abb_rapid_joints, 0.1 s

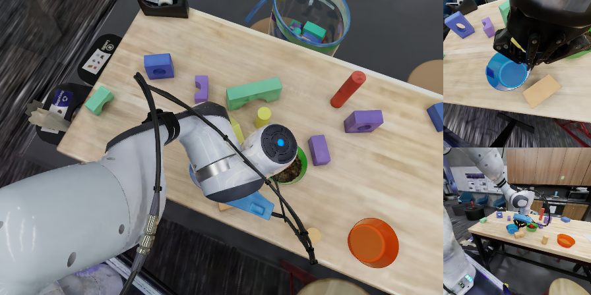R joints -21 3 -1 -135 14 131 -47, 444 -148 41, -6 20 -98, 25 -94 -21, 3. Camera 274 -230 876, 25 17 -95, 55 -83 0
MoveAbsJ [-20.8,2.6,-1.4,-135.5,13.8,130.9,-47.4], vmax, fine, tool0;
g_MoveTo 3.1;

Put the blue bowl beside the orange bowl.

MoveAbsJ [-20.8,2.0,-1.4,-136.4,13.6,131.6,-46.9], vmax, fine, tool0;
g_MoveTo 0.1;
